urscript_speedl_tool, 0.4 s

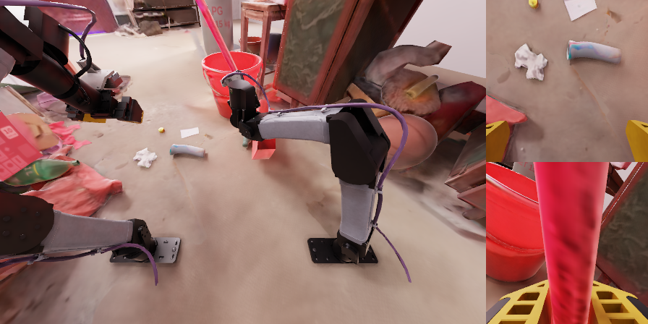R 16 275 566, 14 2 99, 87 -47 -11, 22. L -345 249 355, 0 89 46, 100 0 0, 93. Camera 549, 1 78 63, 100 -1 0

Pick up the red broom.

speedl(in_tool([0.047, 0.031, -0.053, 0.19, 0.08, -0.03]), a=5) # right
rq_move(255) # right
speedl(in_tool([0.000, 0.000, 0.000, 0.00, 0.00, 0.00]), a=5) # left
rq_move(0) # left
